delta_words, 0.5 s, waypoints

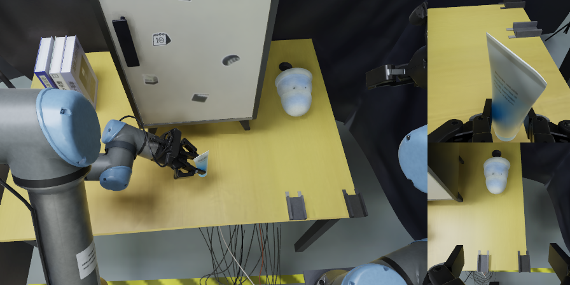R 348 523 423, -4 89 45, 100 0 7, 88. L -45 976 452, 81 58 -8, -9 -1 -100, 34. Camera 1088, -1 87 48, 100 1 0

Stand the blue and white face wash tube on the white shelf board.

L left 128 up 164 away 50 ccw 33 tipleft 6 close 33
